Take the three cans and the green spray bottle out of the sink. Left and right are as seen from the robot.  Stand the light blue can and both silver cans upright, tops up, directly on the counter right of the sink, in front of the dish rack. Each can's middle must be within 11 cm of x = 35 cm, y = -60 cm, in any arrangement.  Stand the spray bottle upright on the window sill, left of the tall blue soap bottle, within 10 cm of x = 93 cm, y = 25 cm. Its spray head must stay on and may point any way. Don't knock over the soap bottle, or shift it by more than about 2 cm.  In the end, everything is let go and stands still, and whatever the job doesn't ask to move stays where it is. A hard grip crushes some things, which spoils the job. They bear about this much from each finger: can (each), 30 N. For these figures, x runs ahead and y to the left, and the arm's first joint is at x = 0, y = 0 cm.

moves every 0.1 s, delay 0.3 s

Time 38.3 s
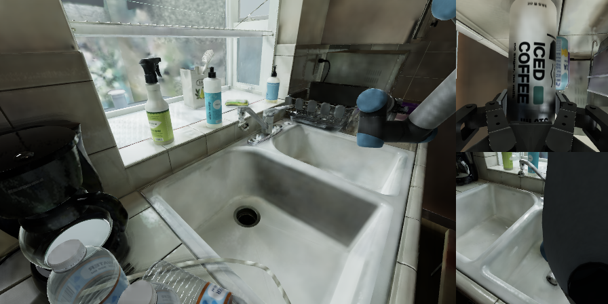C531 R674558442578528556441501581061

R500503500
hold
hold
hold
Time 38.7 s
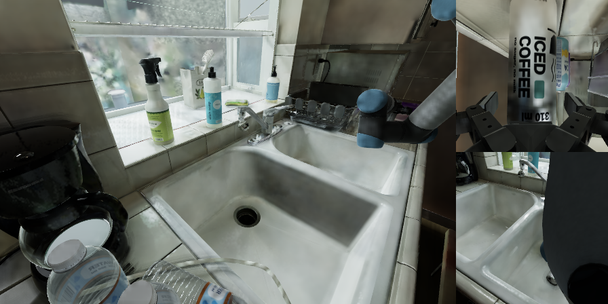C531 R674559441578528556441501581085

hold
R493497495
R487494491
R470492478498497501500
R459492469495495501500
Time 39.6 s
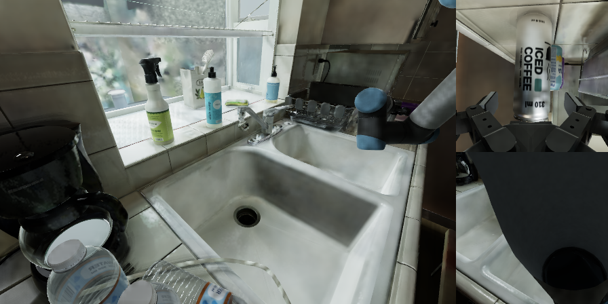C531 R663558433575532558438504578085

R457542482469473505500
R458544485469473504500
R460545487469474504500
R461545487469473504500
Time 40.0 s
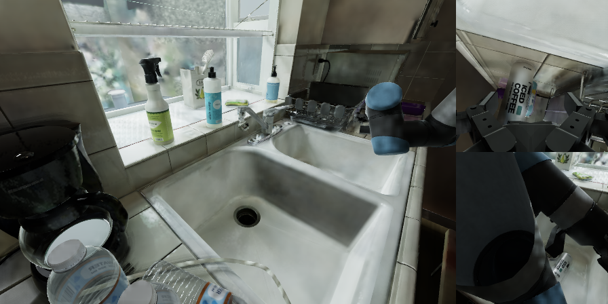C531 R646569422554556563418522552085

R462546489469473505491
R463546491470474505491
R464549492469473505491
R465552492469473505500
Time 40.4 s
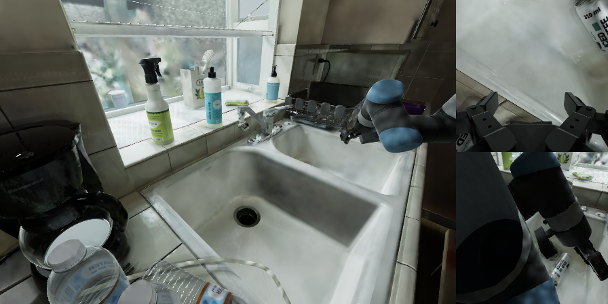C531 R631587417531581549405529511085

R468552493470474505500
R471549495473476505500
R480536497481483503500
R486525498487488502500
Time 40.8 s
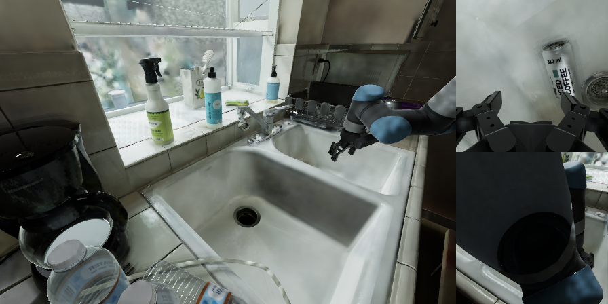C531 R619605414513597521407519469076

R494510499495495501500
R497504500498498501500
hold
hold
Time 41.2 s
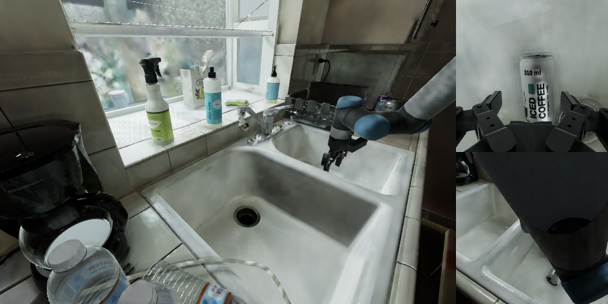C531 R612618412507600500415506448076

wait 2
R499502500
R498506500499499500500
R498513499498498500500
R497517499496496501500
R497525498496496501500
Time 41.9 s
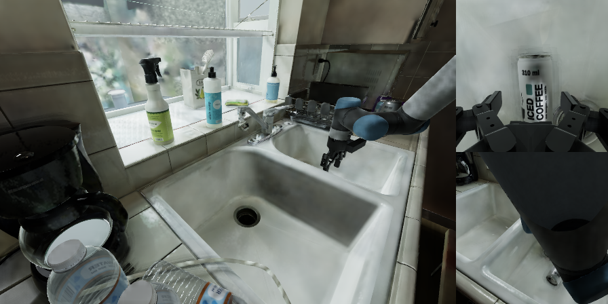C531 R611619412506600499415505447076

R498530498496496501500
R500533497497497500500
R501530498
R501522499
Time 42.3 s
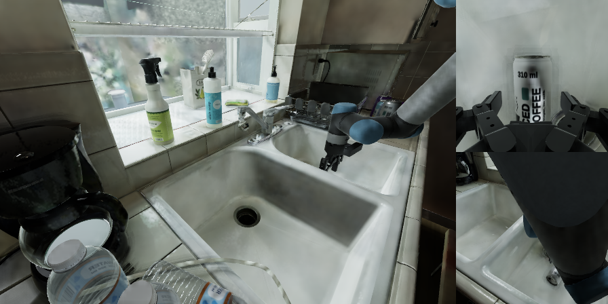C531 R610625412505600495417502444076

R500515500
R500506500500500500478
R500502501500500500478
R500500501500500500479
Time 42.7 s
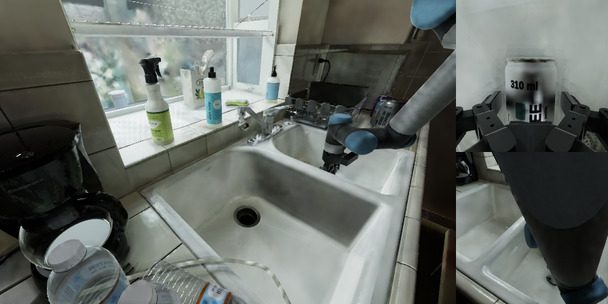C531 R611635411505600493419500442076

R500500501500500500493
hold
hold
hold
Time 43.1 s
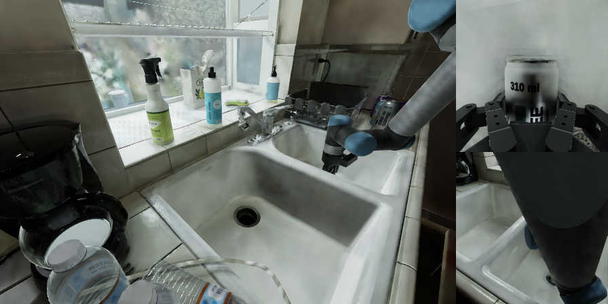C531 R611636411505600493419500442054

hold
R500494500
R500487500
R501468496499502499500
R502454492498504499500
R506439484495509498500
R509434479493511497500
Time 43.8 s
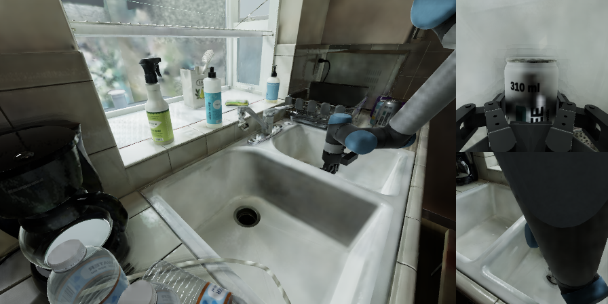C531 R611633411505600492419500442054

R513435477490513497500
R514440479490513498500
R512457486492511499500
R509469492495508500500
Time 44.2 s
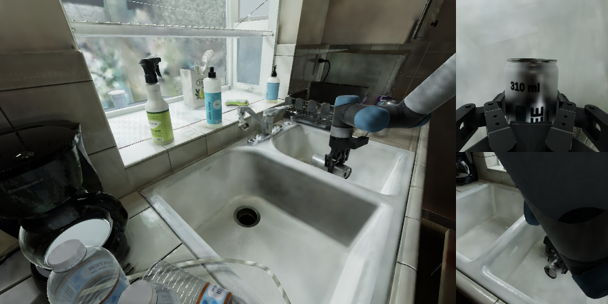C531 R613613405507599484413498451054

R504486498498504500500
R502493500
R500498501
R500498501
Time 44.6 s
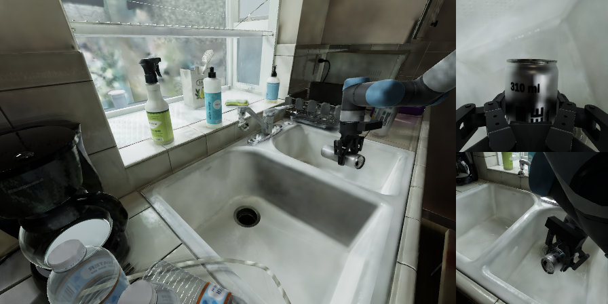C531 R616599400505596474408495462054

R500498501
hold
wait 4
R503492499498502500500
R507485497496504501500
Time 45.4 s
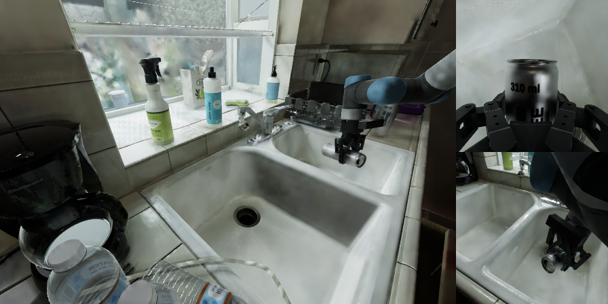C531 R617598400505596474407495463054

R517465496489511503500
R525451495485517505500
R536438497479524508500
R541437499478527510500
R546442503477530513500
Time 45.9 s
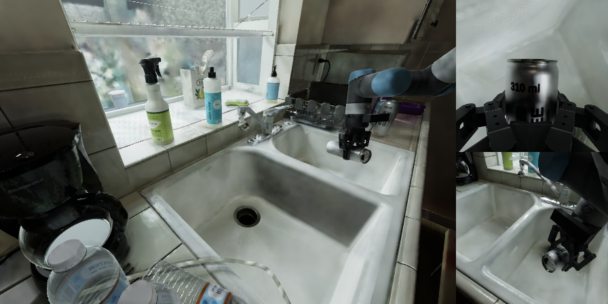C531 R620590398501594466405490471054

R546449504478531514500
R546460505479531516500
R546465506480532516500
R547474509481533516500
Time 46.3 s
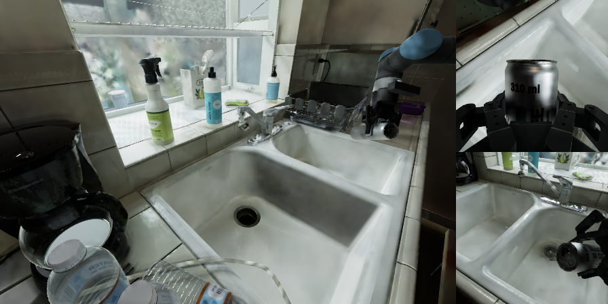C531 R635568398474580446404475509054

R547478511482533516500
R548484515482534518500
R549487518483534518500
R548492523483534518500
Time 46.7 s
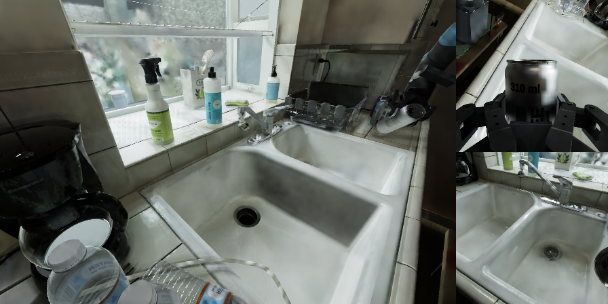C531 R652555400437558447423464553054

R546495527483534518500
R542499533483534519500
R539502538483534519500
R532506545483532519500
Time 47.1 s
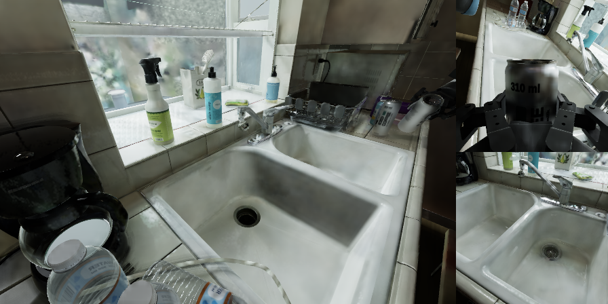C531 R669550407410532471461466586054

R527509549483532519500
R518516547485527517500
R513521541487523514500
R507525527491513509500
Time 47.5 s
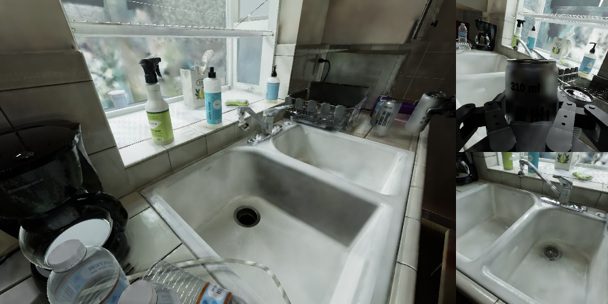C531 R682550421401507508507481598054

R504525517494508506500
R502519506498503502500
R500513503
R500507500500500501531
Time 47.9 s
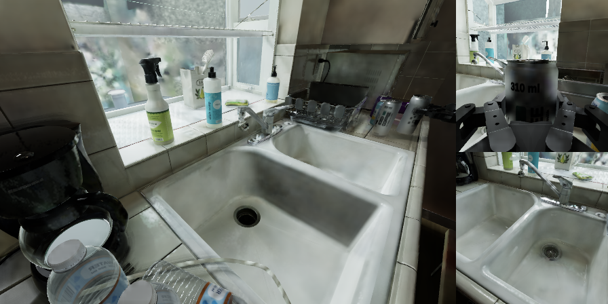C531 R687557435406494533533498594054

R500504500499500501531
R500503500499500501531
R499503500499500500519
R499502500500500500506
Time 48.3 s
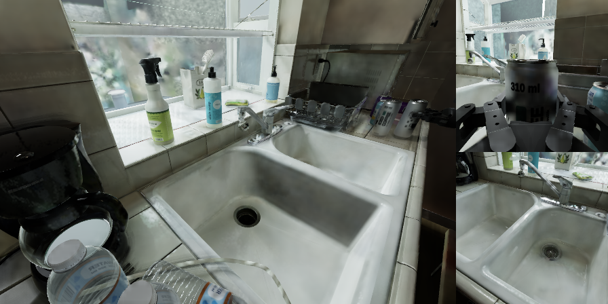C531 R687560436406493534535499594060

R499502500
hold
hold
R505499498
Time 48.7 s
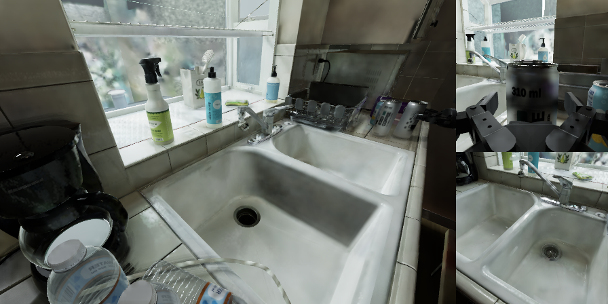C531 R687561436406494535535500594085

R510497497
R523493492
R532491488
R541489485
R543489485
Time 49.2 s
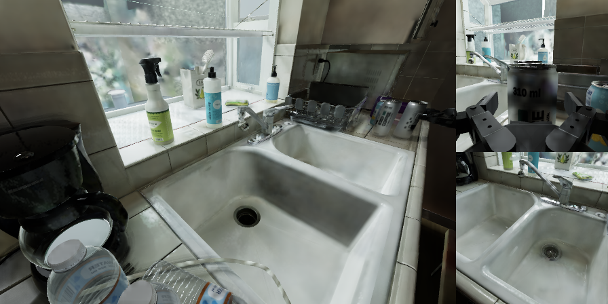C531 R689560435406493534535500594085

R533492489
R523495492
R510498496
R505499498
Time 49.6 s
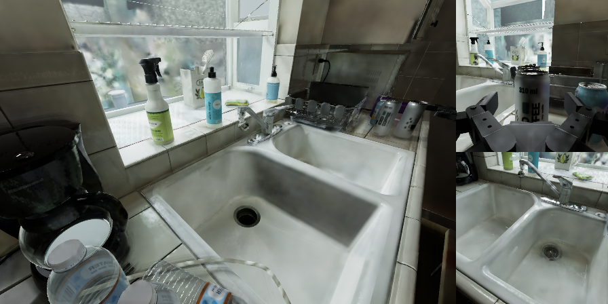C531 R702556430406493534535500594085

hold
hold
hold
hold
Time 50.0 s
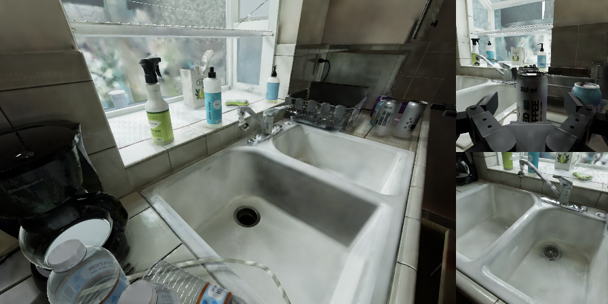C531 R706555429406493534535500594085

hold
hold
hold
hold
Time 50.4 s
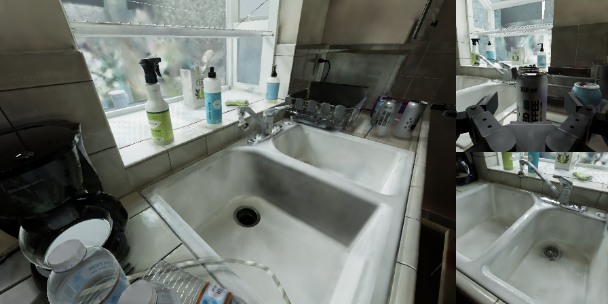C531 R706555429406493534535500594085

hold
hold
hold
hold
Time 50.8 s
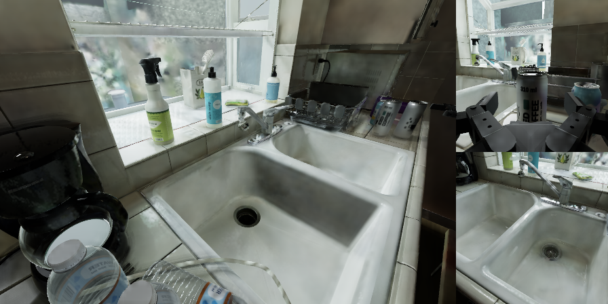C531 R706555429406493535535500594085

done
